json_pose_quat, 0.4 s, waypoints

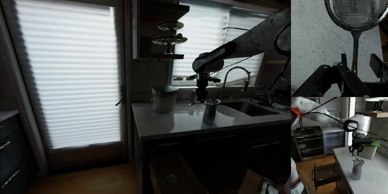R 504 -274 177, -7 -5 -100, -77 63 2, 45. Camera 137 550 437, 76 -58 -29, -60 -80 2
{"arm": {"position": [0.504, -0.274, 0.177], "rotation": [0.042, 0.429, -0.902, 0.007], "gripper": 0.045}}

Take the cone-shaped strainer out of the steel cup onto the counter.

{"arm": {"position": [0.504, -0.278, 0.162], "rotation": [0.031, 0.431, -0.902, 0.013], "gripper": 0.000}}
